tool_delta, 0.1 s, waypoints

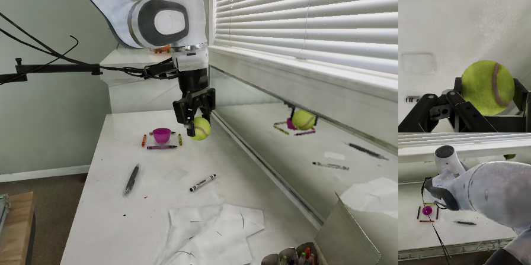R 0 250 650, 11 99 2, 63 -9 77, 63. Camera 344, 0 37 93, 100 0 0

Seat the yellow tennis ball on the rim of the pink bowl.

R540504490499500500460
